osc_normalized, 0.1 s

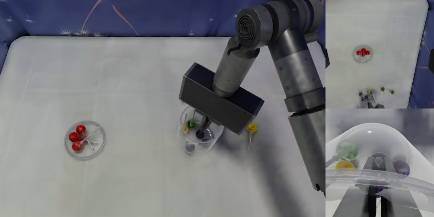R 503 -98 60, -6 4 -100, -60 -80 1, 2. L 456 384 415, 28 -2 -96, 96 0 28, 80. Camera 279 29 601, 45 -4 -89, -3 -100 3

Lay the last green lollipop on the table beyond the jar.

[0.000, 0.000, 0.000, 0.000, -0.002, -0.014, 0.60, 0.000, 0.000, 0.000, 0.000, 0.000, 0.000, -1.00]
